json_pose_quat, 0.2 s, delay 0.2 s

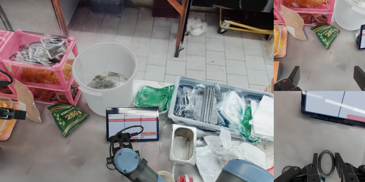R 423 31 50, 39 16 -91, 38 -92 0, 30. L 372 368 413, 46 -1 -89, 3 -100 2, 88. Camera 16 -93 1121, 58 8 -81, 14 -99 0
{"right": {"position": [0.423, 0.031, 0.050], "rotation": [0.041, -0.958, -0.192, -0.211], "gripper": 0.030}, "left": {"position": [0.372, 0.368, 0.413], "rotation": [0.008, 0.972, 0.017, 0.235], "gripper": 0.088}}

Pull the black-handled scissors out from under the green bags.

{"right": {"position": [0.418, 0.034, 0.038], "rotation": [0.039, -0.958, -0.192, -0.209], "gripper": 0.012}}
